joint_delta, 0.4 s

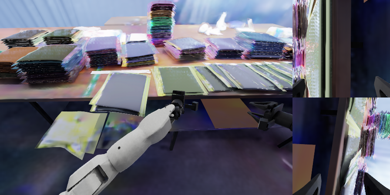R joints 19 -48 -24 110 32 24 33, 551 -459 67, 85 40 -34, 31 15 94, 54. L joints 35 14 -53 -92 -49 33 32, 685 -146 7, 82 -42 -38, -43 -1 -90, 87. Torso joints -374. Base. Head 0 44. Camera 158 56 513, 73 1 -68, 0 -100 -2

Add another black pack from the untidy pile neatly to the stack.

R500500500500500500500501 L517465513579500462478501 B500500500
